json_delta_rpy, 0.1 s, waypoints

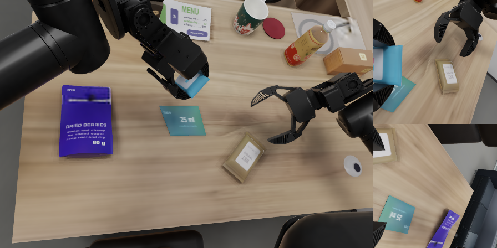R 354 -182 122, -27 76 -59, 86 46 21, 94. L 430 -6 187, -16 -68 -72, -64 63 -45, 52. Camera 151 201 724, 31 -30 -90, -9 -95 29

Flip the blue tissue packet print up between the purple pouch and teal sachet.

{"right": {"position": {"x": -16.7, "y": -4.6, "z": -17.0}, "rotation": {"roll": -6.0, "pitch": 0.2, "yaw": 4.2}}, "left": {"position": {"x": -5.5, "y": 10.4, "z": -10.5}, "rotation": {"roll": 4.5, "pitch": -4.0, "yaw": -3.7}, "grip": 0.41}}
